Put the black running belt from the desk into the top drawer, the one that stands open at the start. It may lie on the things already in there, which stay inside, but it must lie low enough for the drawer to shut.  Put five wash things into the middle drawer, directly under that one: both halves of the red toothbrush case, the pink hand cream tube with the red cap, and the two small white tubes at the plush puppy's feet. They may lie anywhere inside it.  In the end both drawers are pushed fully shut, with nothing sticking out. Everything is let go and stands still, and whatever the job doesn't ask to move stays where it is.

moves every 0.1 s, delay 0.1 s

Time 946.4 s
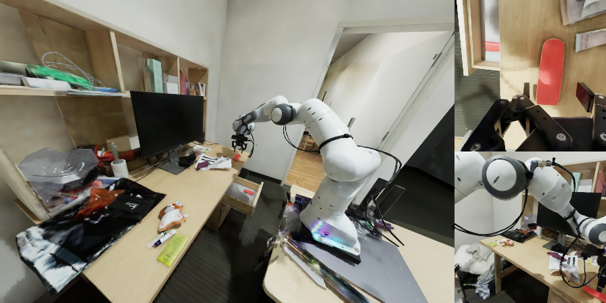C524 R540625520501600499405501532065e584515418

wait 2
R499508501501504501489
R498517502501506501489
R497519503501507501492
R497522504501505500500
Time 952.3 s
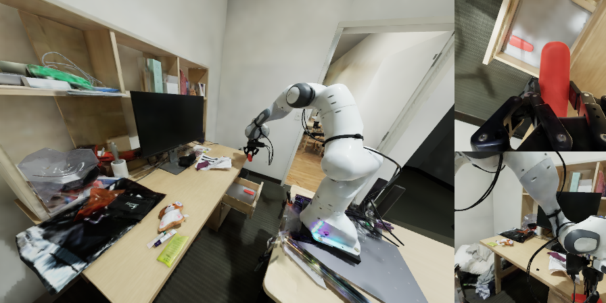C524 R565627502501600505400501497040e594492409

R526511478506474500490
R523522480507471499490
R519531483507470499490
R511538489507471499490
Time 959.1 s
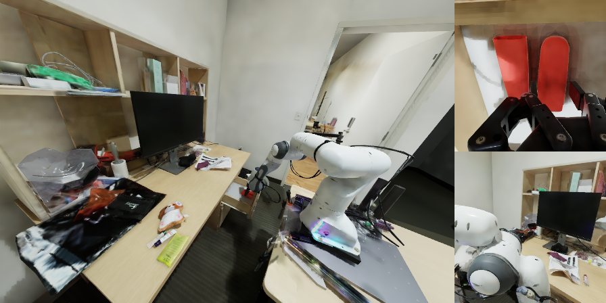C524 R573723494490598520454513412047e603568426

R503454498497499501500
R505433497496499502500
R507419496494499502500
R507413491493499502500
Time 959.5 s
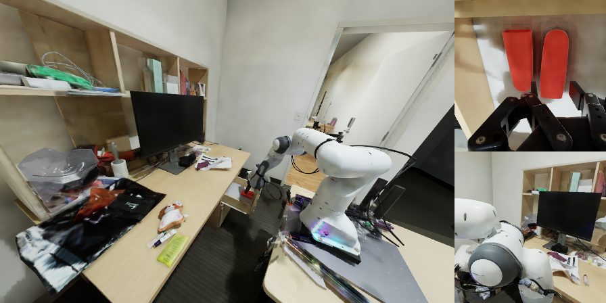C524 R573713496489598519454512412047e604559429

R507413486492498501500
R504414481492495499500
R502416480494493498500
R499417480495491497500
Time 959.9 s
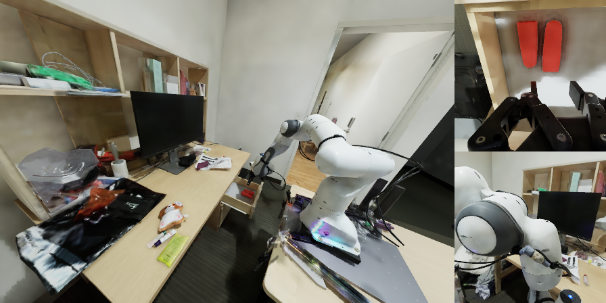C524 R574689496487598515454507411047e610535430

R499418481495491496500
R499418482496491496500
R500418485496491496500
R500418486497491496500
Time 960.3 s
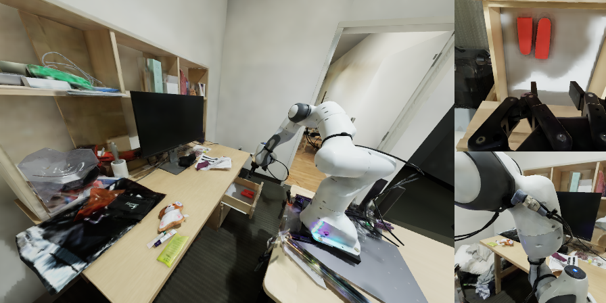C524 R572665493488599511460506408047e613513425

R501418488497491496500
R496419491497491496500
R490420494497491496500
R476430501497491497500
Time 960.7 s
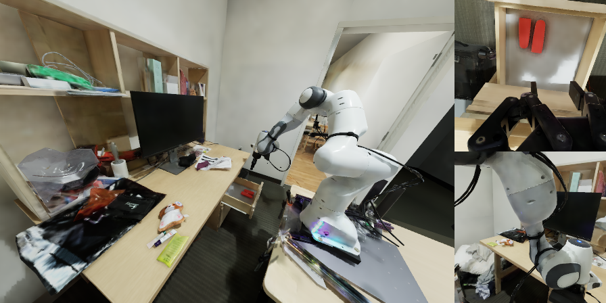C524 R571642490492599509468506406047e615496416

R463439507497491498500
R454459513497492499500
R450475519498494500500
R451488523498495501500
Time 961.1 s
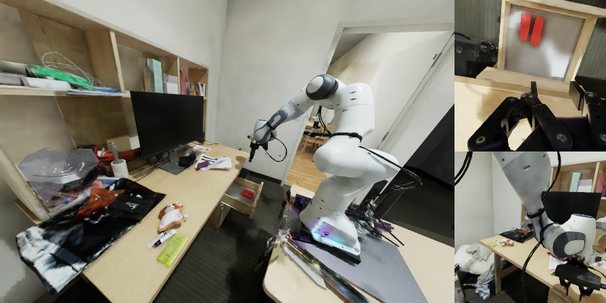C524 R562624490496600507476506403047e613487409

R450497526497496501500
R448503529497498502500
R448507531497498502500
R447509532497499502500
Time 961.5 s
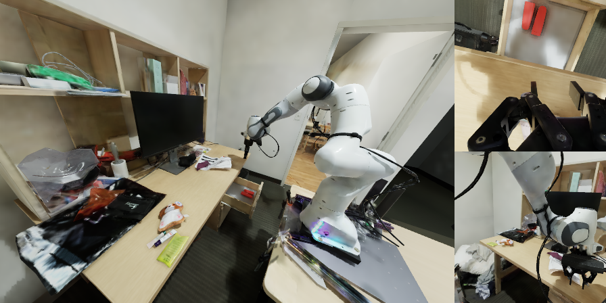C524 R550621494498600507481506402047e608489410

R446510533497499502500
R448509533497499501500
R447509533497499501500
R447509533
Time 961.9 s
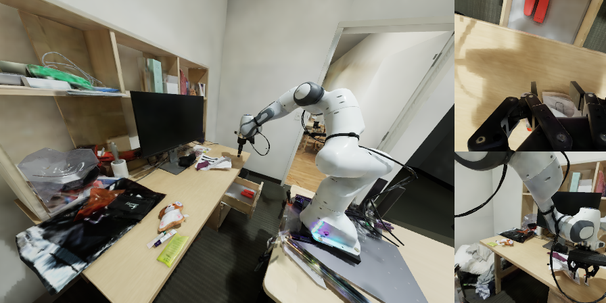C524 R537621499498600505484505401047e602496415

R449510532498499501500
R460510526
R466510524
R471509522
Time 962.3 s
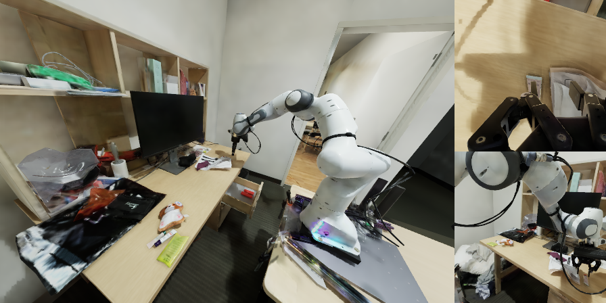C524 R525622504499600505486505401047e595505418

R473508521498500501500
R475507519
R476507517
R479508515
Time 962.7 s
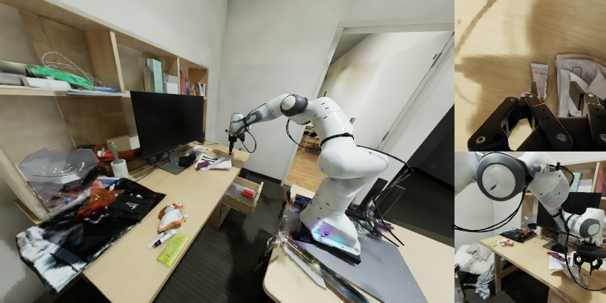C524 R520622508499600504486504401047e592510420

R481508514
R482508513498499501500
R483507512
R483507511
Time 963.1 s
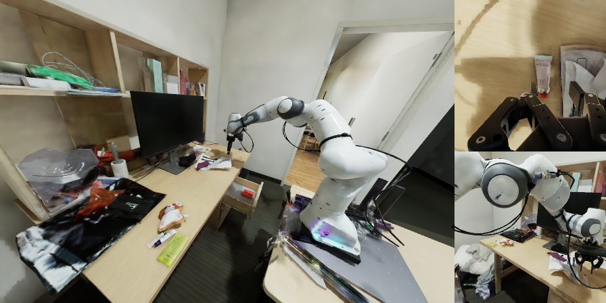C524 R517623509500600504486504401047e589514420

R486506510
R489506508498498502500
R492506507498498502500
R493506506498498502500
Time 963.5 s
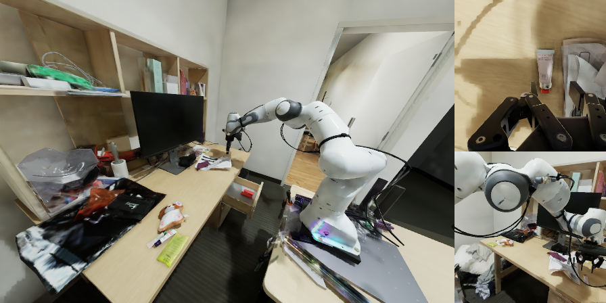C524 R515623511500600504486504401047e587517421

R493506506498498501500
R493506505498498501500
R492504506
R492500507
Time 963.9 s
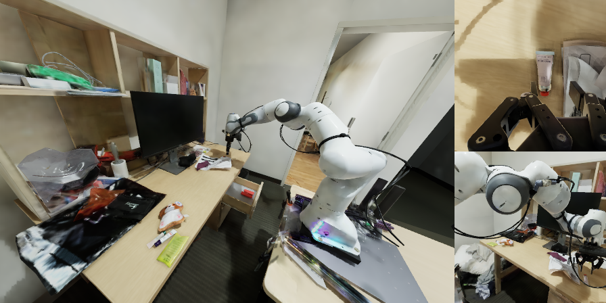C524 R515625510501600502488503401047e587519421

R494495508
R497492507
R500493504
R501496501
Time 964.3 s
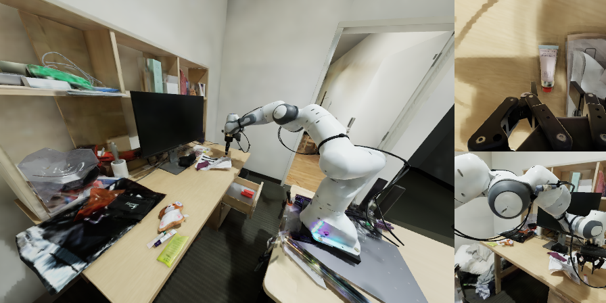C524 R513625512499600502488502401047e585521421

hold
R502500498
R501500498
R501500498
R501500498
R501500498
R501500498
R501500498
R501500498
hold
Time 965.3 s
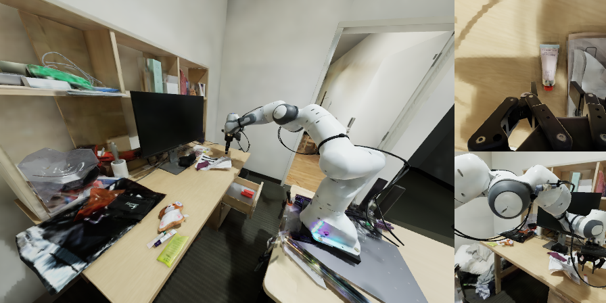C524 R513625512499600502488502401047e585521421

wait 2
R501498500
R501498500
R501508501501500500488
R501517502501499501488
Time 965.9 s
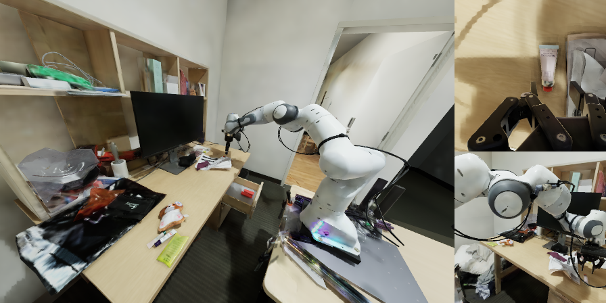C524 R513625512499600502488502401046e585521421

R500520502501499501491
R498522503
R496523504
R495520505
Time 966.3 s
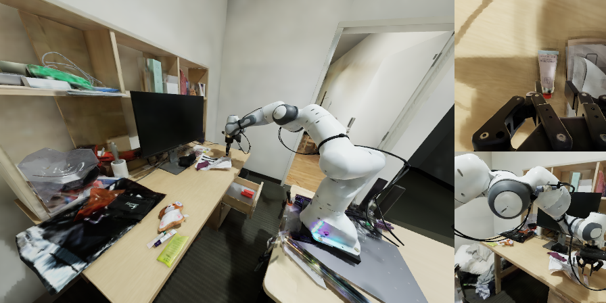C524 R514628511500600502488502401035e586522422

R495519505
R494517506
R494517506
R494517507
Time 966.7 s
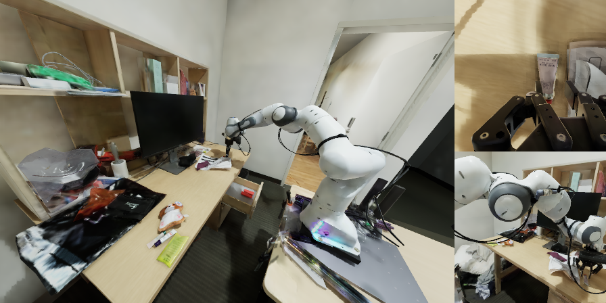C524 R514632511499600501488501401035e585524422

R494514507
R494514508
R493513508
R493512508
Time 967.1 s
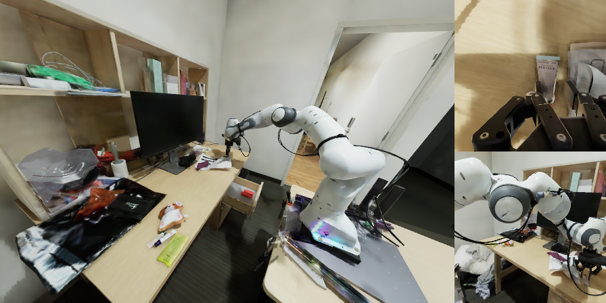C524 R515635510499600501488501401035e585525422

R493510508
R493509509
R493508509
R493507509
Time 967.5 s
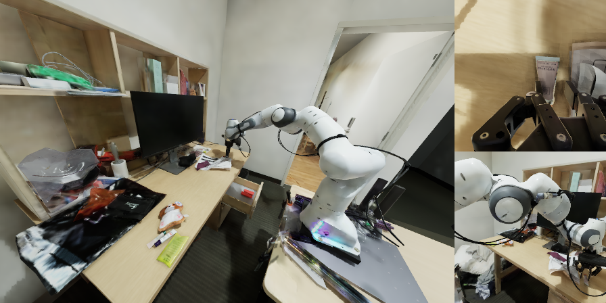C524 R515635510499600501488501401035e585525422

R493507509
R494507509
R496505508
R498502506
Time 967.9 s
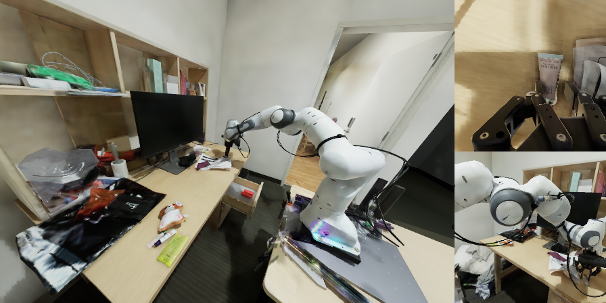C524 R513637511498600502488501401035e585527423

R500499504
R501497502
R501497500
R500498499
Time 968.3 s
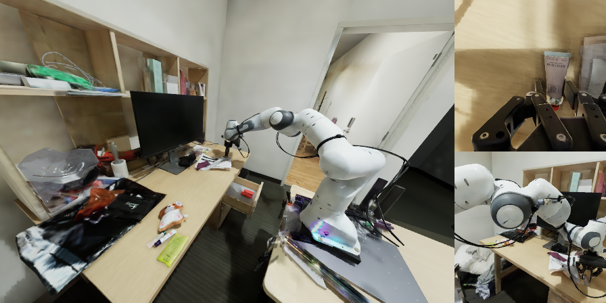C524 R513638513498600503489503401035e584529423

R500499498
R500499497
R501499498
R501499498
R501499498
R501499498
R501499498
R501499498
R502499498
R502499498
R502499498
R502499498
R502500498499500499464
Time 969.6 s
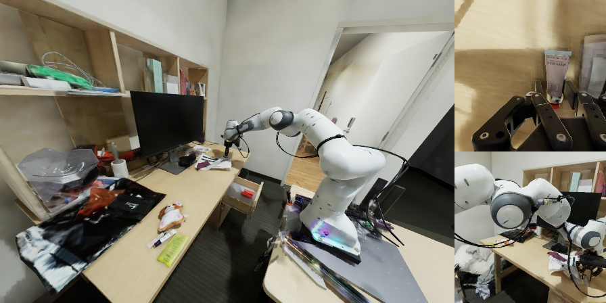C524 R512637513498600503489503401036e584529423

R502500498499500499464
R501500499500500500467
R500500500500500500476
R503476499500500500478
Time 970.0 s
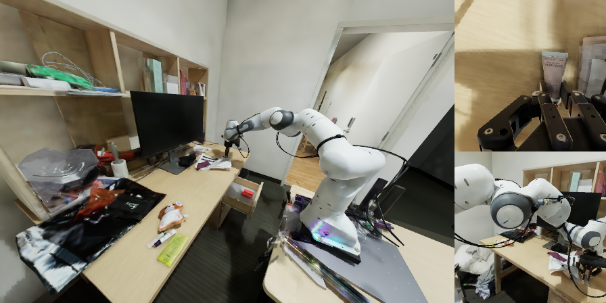C524 R513638512498600503489502401021e584528423

R505453497500500500479
R519452490500501500479
R532460482500503500490
R540476476500504500490
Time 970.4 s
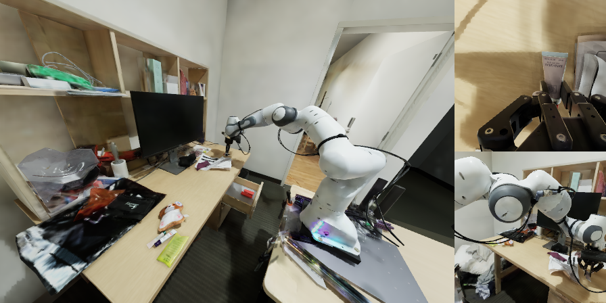C524 R514628513498600503489503401021e587522422

R545490472501505501490
R545498470501505502490
R544500469501505503490
R544499470501506503490
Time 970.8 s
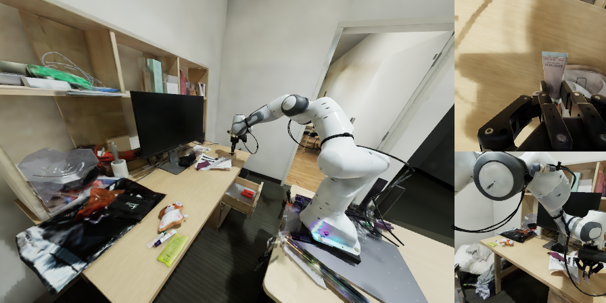C524 R527625507499600504487503401021e595508420

R544497470502506503490
R541495472502506503490
R541494473502506503490
R541493474502506503490
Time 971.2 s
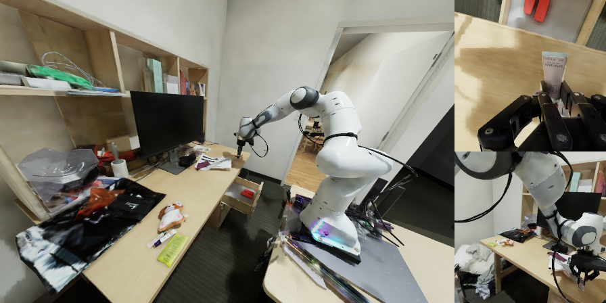C524 R540626500498600504484504401021e602499416

R540493476503506504490
R541494476503507504490
R541495476503507504490
R540495478503507504490
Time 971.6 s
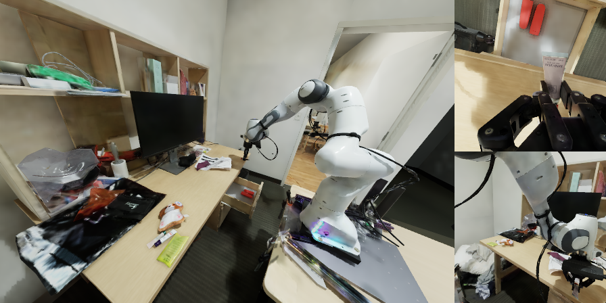C524 R553627492497600505481505402021e608491412

R537502480503507504490
R536509483503507504490
R533514486503507504490
R525524492503508504490
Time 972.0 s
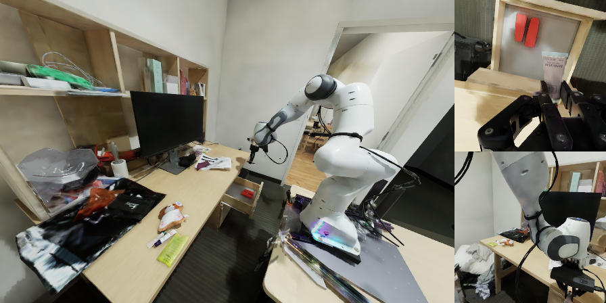C524 R565630485495600506476505403021e613487409

R518532497504508504490
R511536502504508504490
R503543507504507504490
R497549510503507504490
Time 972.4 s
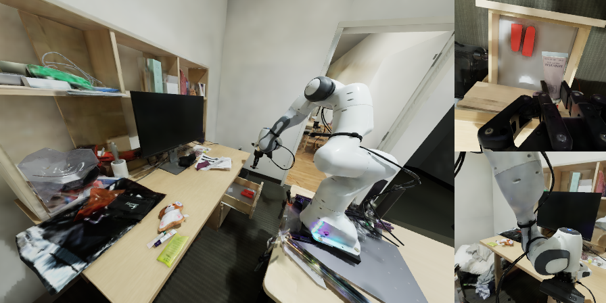C524 R572638480493600507471505405021e614488410

R495550513503507504490
R494552517504507503490
R495553520504507503490e480546528
R495553521504506503490
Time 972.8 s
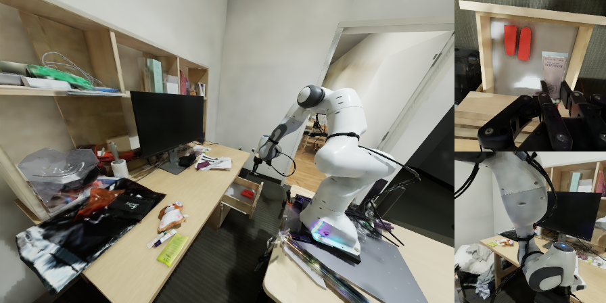C524 R572652478491599508466504406021e611496416

R495554521504507503490
R496555521504508503490
R497554522504508503490
R496556522504508503490
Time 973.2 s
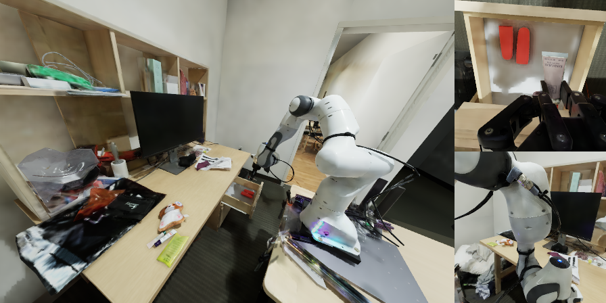C524 R572665477489599509463504407021e608507423

R496556522505508503490
R497556521505508502490
R496557521504506501490
R496558521504505501490
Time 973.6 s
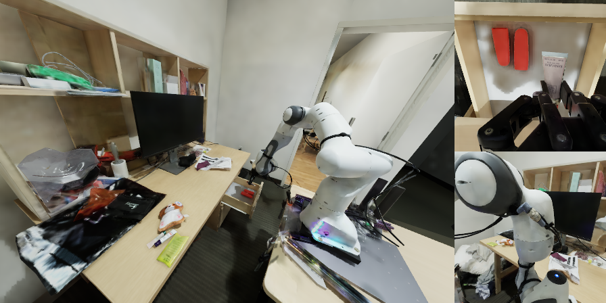C524 R571679478487599510458504409021e606520427

R495556522504504501490
R496557523505504501490
R496558523505503500490
R496557522505503500490
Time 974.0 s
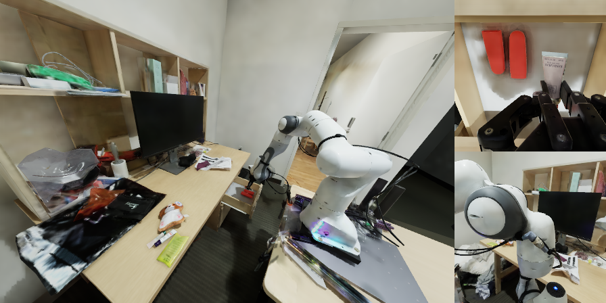C524 R570693478487599509457503410021e604533430

R495557522505503500490
R496554521505503500490
R497549520505502500490
R498543519504502500490
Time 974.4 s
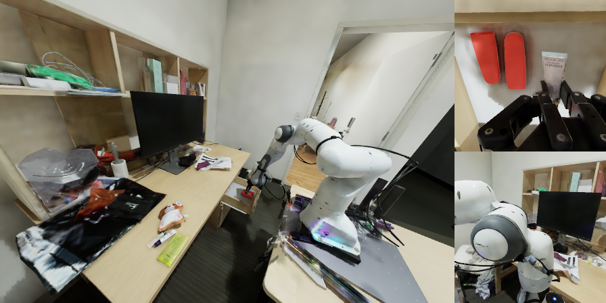C524 R568707479486599510456503410021e602547430

R499533519504502500490
R500528517504501499490
R500524516503501499490
R500522514503501499490
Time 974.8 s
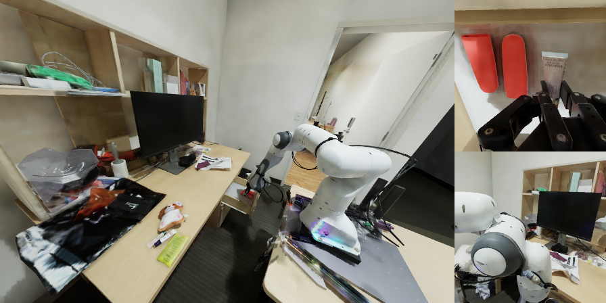C524 R568715481486598511455504411021e602556429

R500521512
R501520511
R501520510
R501520510
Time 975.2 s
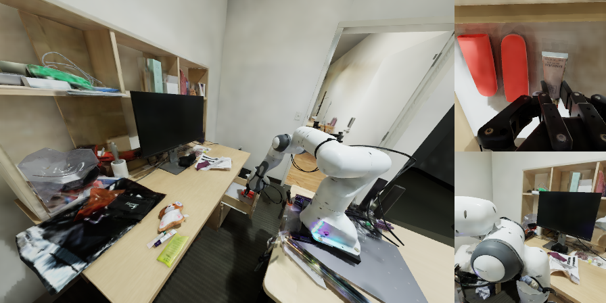C524 R567718482486598512455505411021e602560428

R501517510
R501514510
R501511509
R501509509502500499514
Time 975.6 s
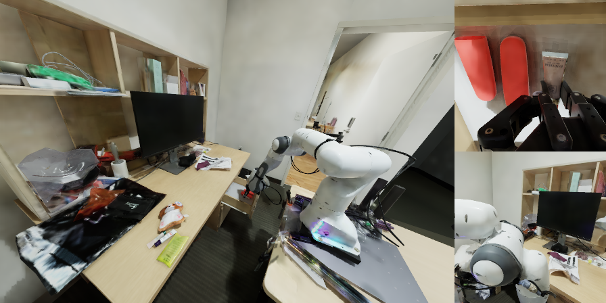C524 R568721482486598512455505411021e602562428

R501509508502500499509
R501509508502500499509
R501508507
R502506505
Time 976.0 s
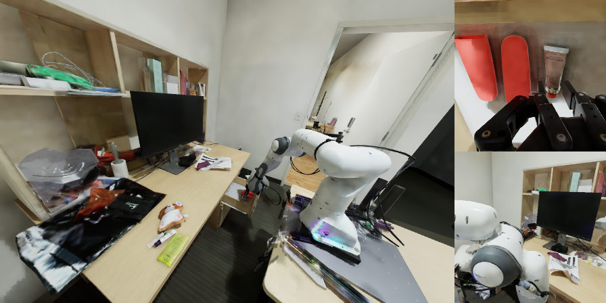C524 R567722483486598513455506411030e602564427

R502504504
R503501502
R502500501
R502499500
